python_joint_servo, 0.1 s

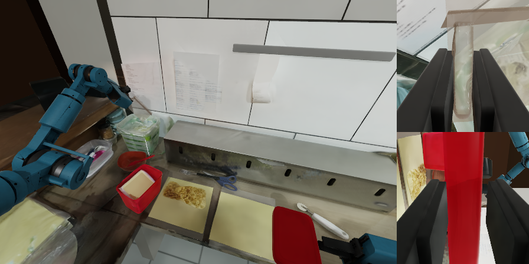R joints 108 -13 12 103 14 56 112, 267 -357 158, 28 96 0, -1 0 100, 19. L joints -155 -91 108 -59 -15 73 33, 845 348 317, 72 -17 -67, -59 -67 -46, 8. Torso joints 317. Base. Camera 58 1 689, 81 0 -58, 0 -100 1
right.servo_j([1.877, -0.232, 0.212, 1.805, 0.241, 0.985, 1.951])
right.gripper.move(0.019)
left.servo_j([-2.701, -1.585, 1.893, -1.028, -0.260, 1.280, 0.582])
left.gripper.move(0.008)
torso.move(0.317)
base.move(0.000, 0.000, 0.000)

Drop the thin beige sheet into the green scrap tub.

right.gripper.move(0.007)
left.gripper.move(0.000)
